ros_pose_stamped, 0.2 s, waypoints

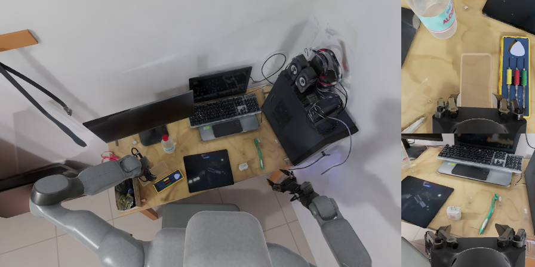R 355 -354 173, 58 41 -70, 57 -82 0, 85. L 385 276 36, 16 -20 -97, -80 -60 -1, 61. Camera 72 9 1406, 37 1 -93, 2 -100 0
right_pose: {position: {x: 0.3551, y: -0.3536, z: 0.1730}, orientation: {x: -0.880, y: -0.278, z: -0.366, w: 0.116}}
right_gripper: {position: 0.0854}
left_pose: {position: {x: 0.3852, y: 0.2758, z: 0.0357}, orientation: {x: 0.888, y: -0.442, z: 0.117, w: 0.054}}
left_gripper: {position: 0.0607}

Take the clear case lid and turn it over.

right_pose: {position: {x: 0.3555, y: -0.3543, z: 0.1730}, orientation: {x: -0.881, y: -0.277, z: -0.367, w: 0.114}}
right_gripper: {position: 0.0863}
left_pose: {position: {x: 0.3838, y: 0.2750, z: 0.0481}, orientation: {x: 0.890, y: -0.436, z: 0.117, w: 0.058}}
left_gripper: {position: 0.0202}
